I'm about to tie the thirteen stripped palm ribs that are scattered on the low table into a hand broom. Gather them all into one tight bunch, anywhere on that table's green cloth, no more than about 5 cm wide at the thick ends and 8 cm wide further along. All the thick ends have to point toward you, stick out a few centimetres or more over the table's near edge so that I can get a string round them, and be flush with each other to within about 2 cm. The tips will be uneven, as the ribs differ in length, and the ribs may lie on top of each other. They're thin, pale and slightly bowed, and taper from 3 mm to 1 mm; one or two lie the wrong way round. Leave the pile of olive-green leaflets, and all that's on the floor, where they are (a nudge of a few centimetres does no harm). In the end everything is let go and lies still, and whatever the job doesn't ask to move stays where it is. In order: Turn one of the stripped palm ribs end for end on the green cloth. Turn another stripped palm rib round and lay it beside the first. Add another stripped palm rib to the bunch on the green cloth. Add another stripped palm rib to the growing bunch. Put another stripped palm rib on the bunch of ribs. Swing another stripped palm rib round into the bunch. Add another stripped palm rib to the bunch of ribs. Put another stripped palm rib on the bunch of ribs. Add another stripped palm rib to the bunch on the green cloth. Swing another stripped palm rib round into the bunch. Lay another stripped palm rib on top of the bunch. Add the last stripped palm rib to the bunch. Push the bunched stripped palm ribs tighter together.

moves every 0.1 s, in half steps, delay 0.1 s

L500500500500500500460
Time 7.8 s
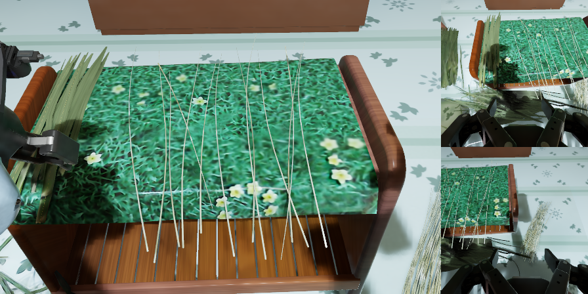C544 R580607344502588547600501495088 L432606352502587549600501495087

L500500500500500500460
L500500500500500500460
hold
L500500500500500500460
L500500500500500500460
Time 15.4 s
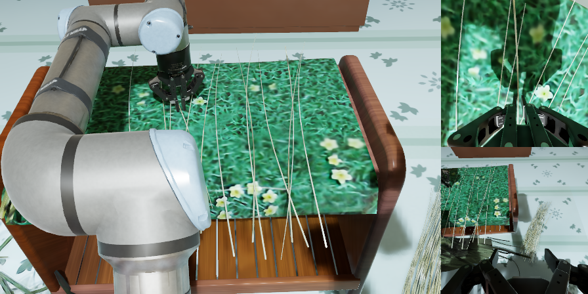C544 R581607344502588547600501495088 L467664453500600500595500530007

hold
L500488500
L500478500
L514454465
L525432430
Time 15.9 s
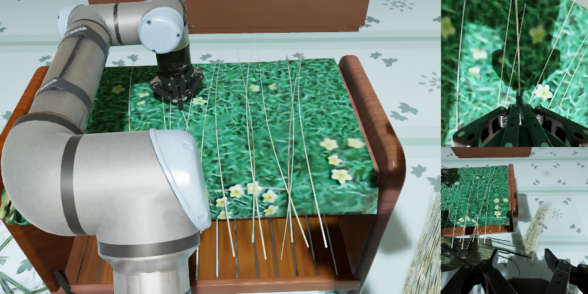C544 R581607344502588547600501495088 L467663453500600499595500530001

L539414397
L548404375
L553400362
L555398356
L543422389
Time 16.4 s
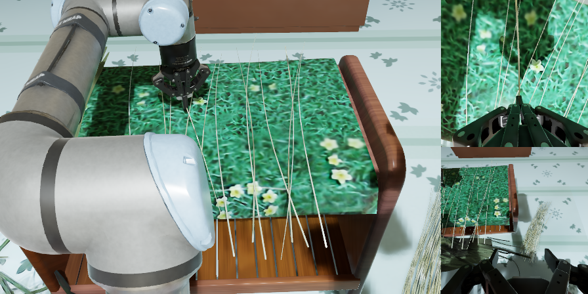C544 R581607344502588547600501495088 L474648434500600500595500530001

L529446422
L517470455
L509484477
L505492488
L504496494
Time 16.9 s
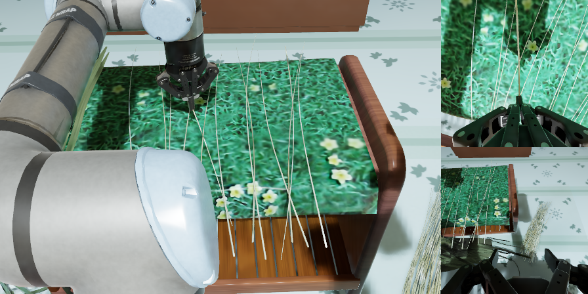C544 R581607344502588547600501495088 L477643427500600500595500530001

L502498498
hold
hold
hold
L498500502500454500498
L498500502500408500498
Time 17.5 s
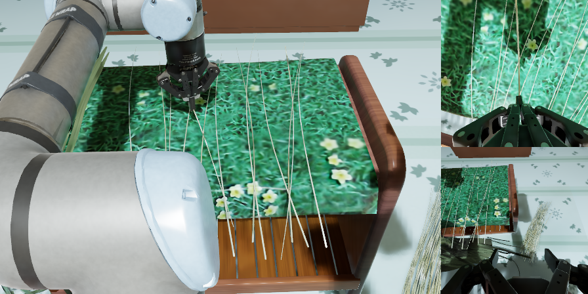C544 R581607344502588547600501495088 L478643427500600499594500535001

L498500502500364502498
L498500502500334502498
L498502502500318502498
L500502502500310502498
L500504502500304502498
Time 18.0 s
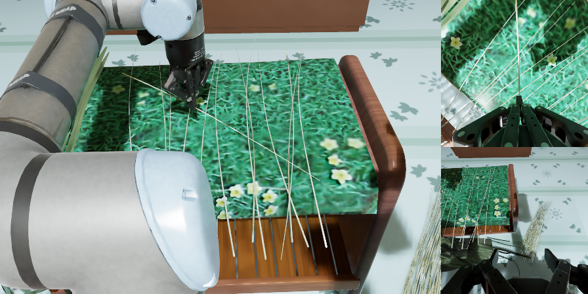C544 R581607344502588547600501495088 L478642427500600500542500591001

L500504502500298502498
L500504502500292502498
L500502502500286502498
L498502502500280502498
L498502502500274502498
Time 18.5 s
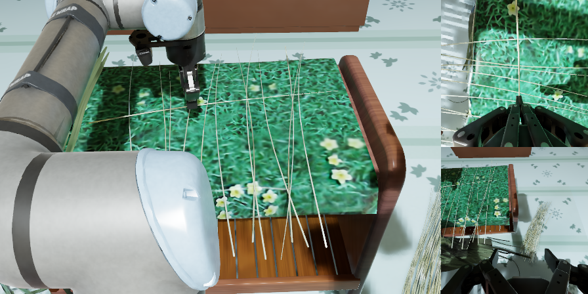C544 R581607344502588547600501495088 L478642427499600499457500590001

L498502502500268502498
L498502502500262502498
L498504502500302500498
L498504502500344500498
L498504502500384500498
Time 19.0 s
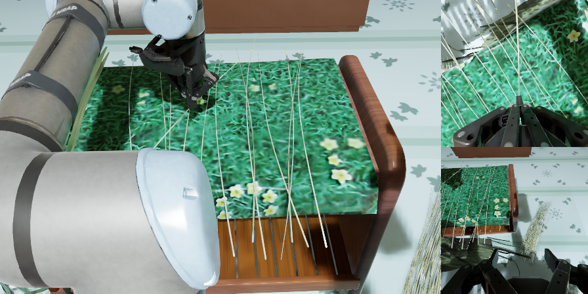C544 R581607344502588547600501495088 L478642427499600499403500526001

L498504502500424500498
L498504502500458500498
L498504502500478500498
L498504500500490500498
hold
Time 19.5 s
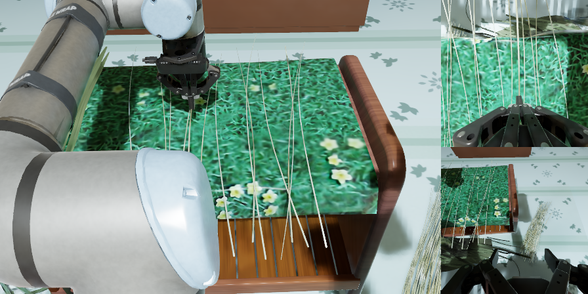C544 R581607344502588547600501495088 L478643427500600499400500499001

hold
L500512498
L505542488
L510580473
L517610455
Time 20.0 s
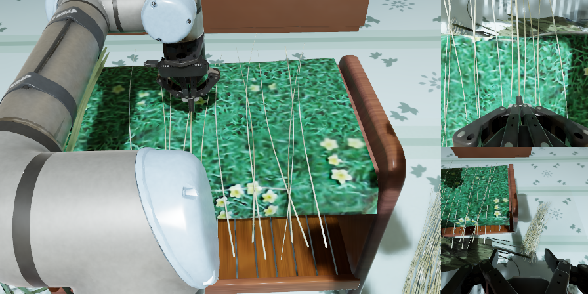C544 R581607344502588547600501495088 L478646426500600499400500498001

L520624445
L519610447502502500498
L513578459
L508546473
L505522484
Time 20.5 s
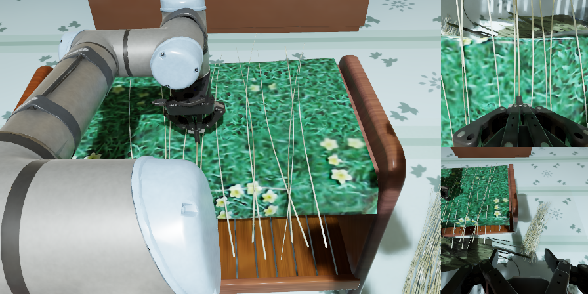C544 R581607344502588547600501495088 L480662419500600499400500498001

L503508492
L504500496
L502496500
L502494502
L500494502
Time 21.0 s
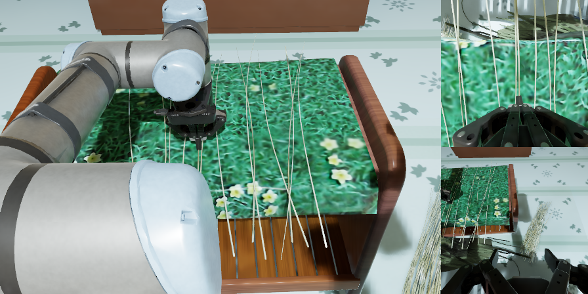C544 R581607344502588547600501495088 L480664418500600500400500500001

L500494502
L500494504
L500498502
L500500502
hold
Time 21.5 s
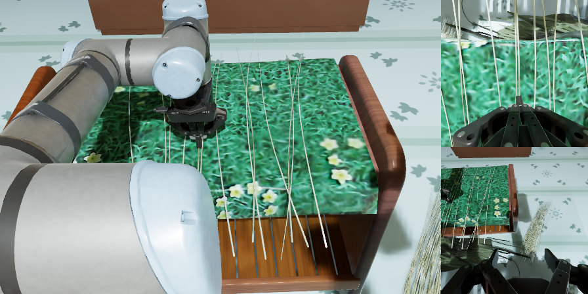C544 R581607344502588547600501495088 L480662418500600500400500500001

L498504500
L498504500
L500504500
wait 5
L500500498500500500514
L500500498500500500508
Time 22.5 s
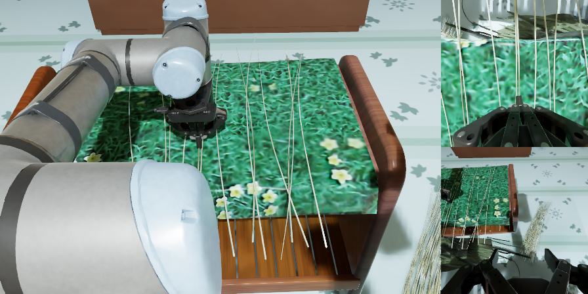C544 R581607344502588547600501495088 L480663418500600500400500499001

L534464506500500500508
L567428512500500500508
L567428514
L555442510
L534464506
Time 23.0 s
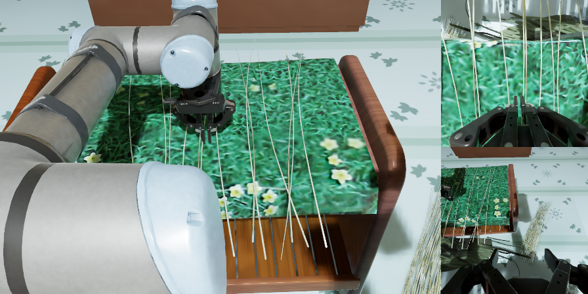C544 R581607344502588547600501495088 L487657419500600499400500499009

L518482503
L508490501
L504496502
hold
hold
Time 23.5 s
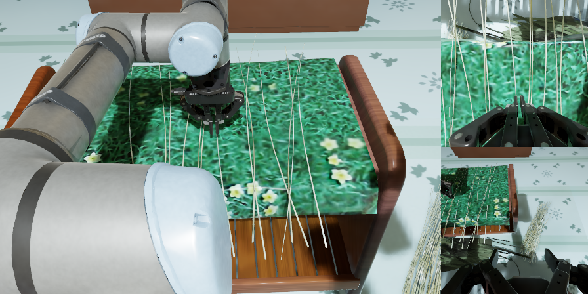C544 R580607344502588547600501495088 L489654420500600499400500499009

L496504500
L496504500
L496502500
L496502500
L498502498
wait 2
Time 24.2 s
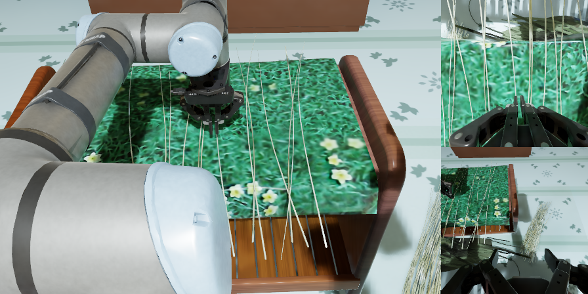C544 R581607344502588547600501495088 L489655420500600499400500499009

hold
hold
hold
hold
hold
L525500510502502500500
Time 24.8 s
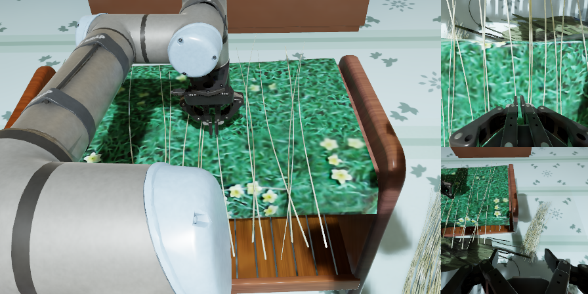C544 R581607344502588547600501495088 L490654420500600500400500500009

L588502530500508500500
L672508551500516500500
L748520560500520500500
L716520548500518500500
L731528535500518500500
L694528519500516500500
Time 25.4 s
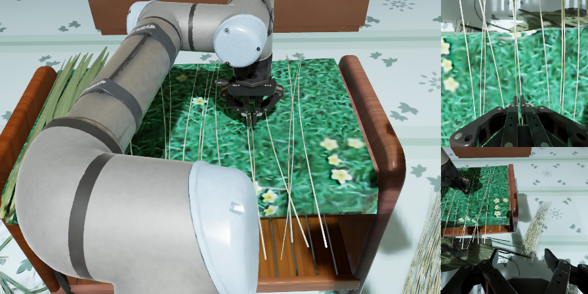C544 R581607344502588547600501495088 L519656427500600500400500508009

L641524511500510500500
L592518504498508500500
L550512501
L524508500
L512508501
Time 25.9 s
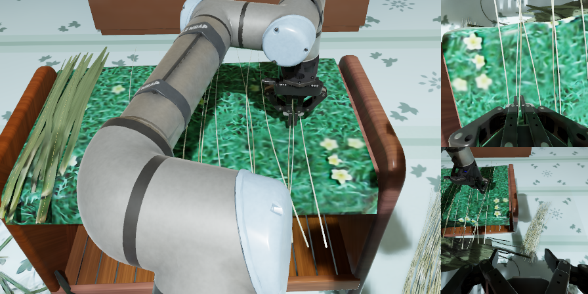C544 R581607344502588547600501495088 L533657428500600500401500512009

L506506500
L502506500
L500504500
hold
hold
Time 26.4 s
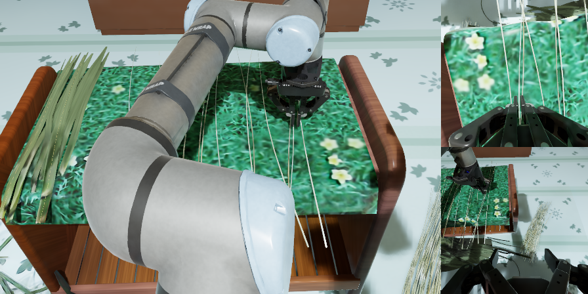C544 R581607344502588547600501495088 L533658428500600499401500512009

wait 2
L498500500
L498504500
L498506500
L498506500
L500506500
L500506500
L500504500
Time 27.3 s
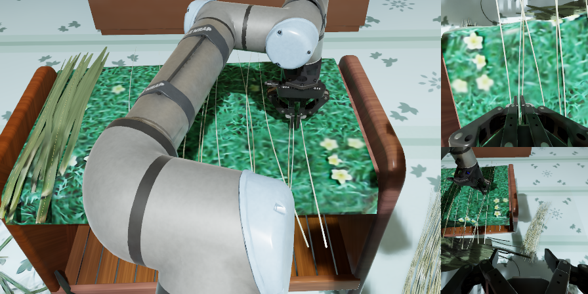C544 R581607344502588547600501495088 L533659428500600499401500513009

L500506500
L500506500
L500506500
L500506500
L498506500
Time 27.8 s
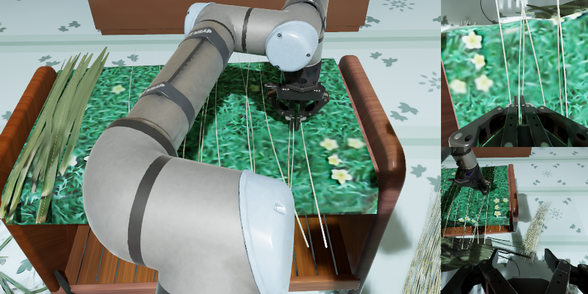C544 R581607344502588547600501495088 L533661428500600499401500513009

L498506500
L498504500502498500500
L498504502
L500504502
L500504500
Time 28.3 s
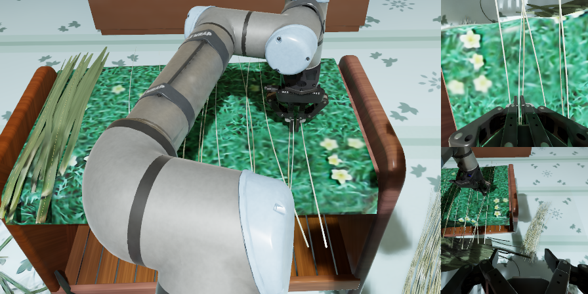C544 R581607344502588547600501495088 L533662428500600500401500512009

L500504500
L500504500
L498504500
L498504500
L498504500
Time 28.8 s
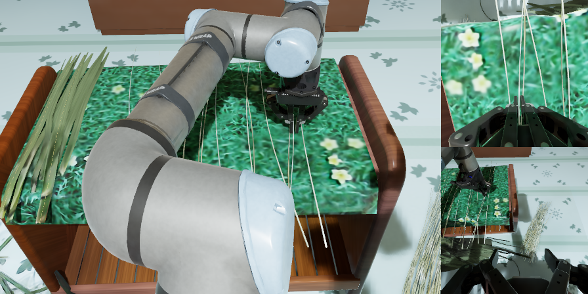C544 R581607344502588547600501495088 L533663428500600500401500512009

L500504500
hold
L500502500
hold
hold
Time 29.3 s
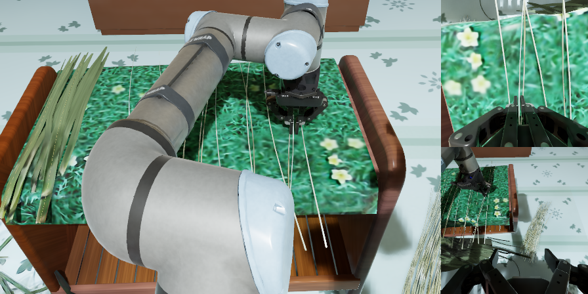C544 R581607344502588547600501495088 L533664428500600500401500512009

L500498500
L500496498
L500494498
L500492498
L500490498
L500488500
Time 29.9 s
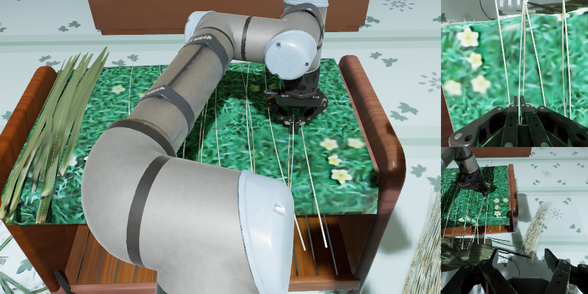C544 R581607344502588547600501495088 L533664428500600500401500512009

L500490500
L500490500
L500494500
L500494500
L500494500
L500498500
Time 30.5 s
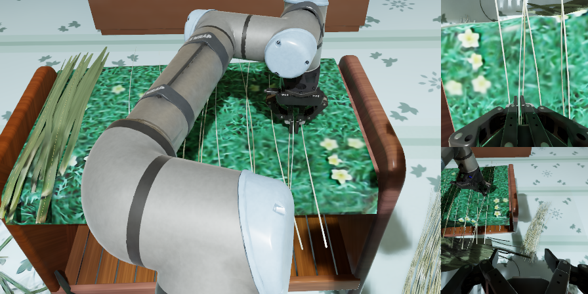C544 R581607344502588547600501495088 L533663428500600500401500512009

L500504500
L500510500
L500510500
L500510500
L500508500
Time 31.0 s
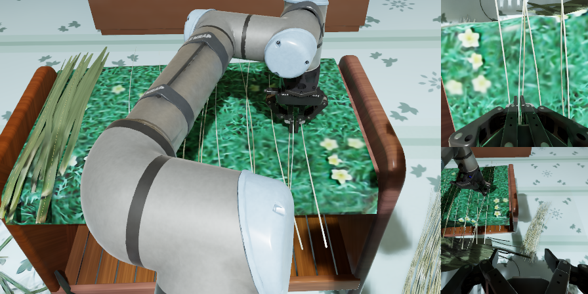C544 R581607344502588547600501495088 L533663428500600500401500512009

L500506500
L500506500
L500506500
L500506500
L500506500
L500504500
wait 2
L500502500498500500490
L500502500500500500490
L500500500500500500490
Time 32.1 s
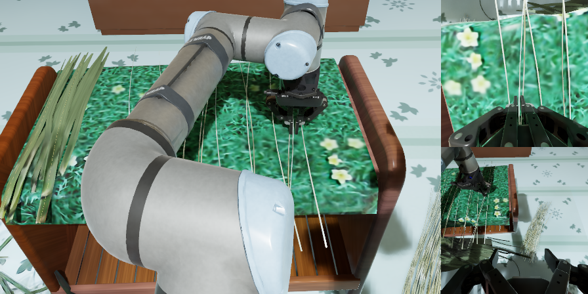C544 R581607344502588547600501495088 L533664428500600500401500512009

hold
L500490500
L500480500
L468456508
L437434518
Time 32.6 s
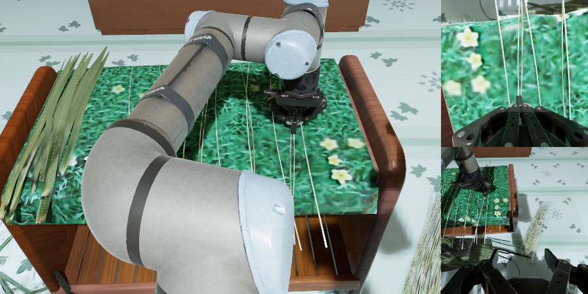C544 R581607344502588547600501495088 L533663428500600500401500512001

L406416526
L384402532
L374396534
L368394537
L398418529
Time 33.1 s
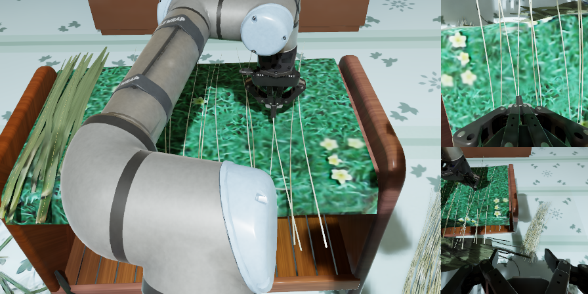C544 R581607344502588547600501495088 L516650433500600499401500512001

L429440519
L459462511
L480476505
L490484503
L496488500
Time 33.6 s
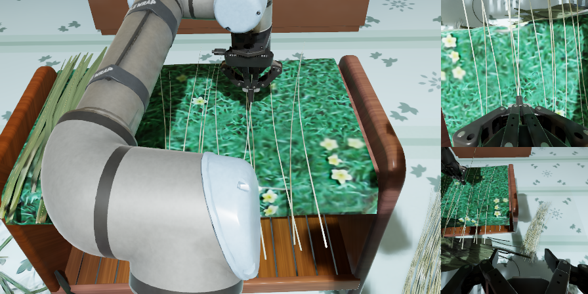C544 R581607344502588547600501495088 L509645435500600499401500512001

L498490500
L500492500
L500496500
hold
hold
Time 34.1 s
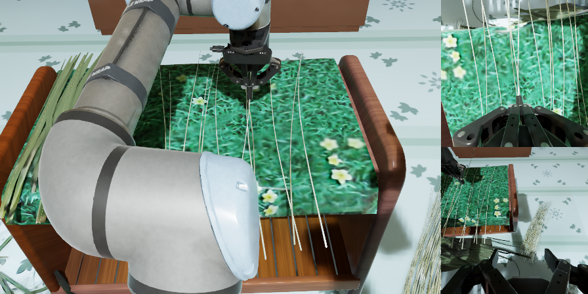C544 R581607344502588547600501495088 L509644435500600500401500512001

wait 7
L502502500498546500498
L502502500500590502498
L500502500500632502498
L500500500500658502498
L500500500500674502498
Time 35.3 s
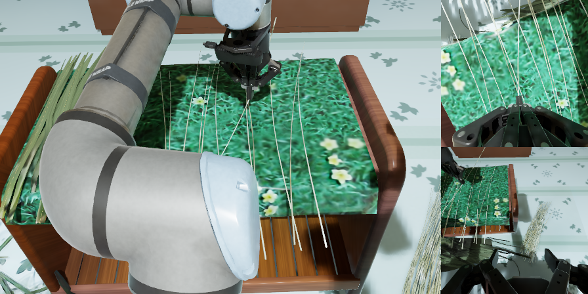C544 R581607344502588547600501495088 L509644435500600500417500555001

L500500500500680502498
L500500500500684502499
L500500500500688500498
L500500500500692500498
L500498500500696500498
